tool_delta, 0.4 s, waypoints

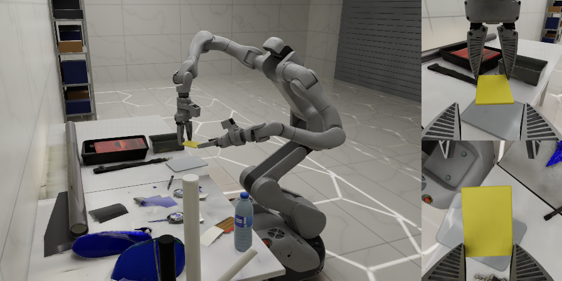R -137 681 1862, 0 100 0, -58 0 -82, 66. L -28 668 1784, -76 37 53, 57 0 82, 88. Camera 831, 0 34 94, 100 0 0

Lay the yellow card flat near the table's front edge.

R500500500500500500489 L497506555504500498502
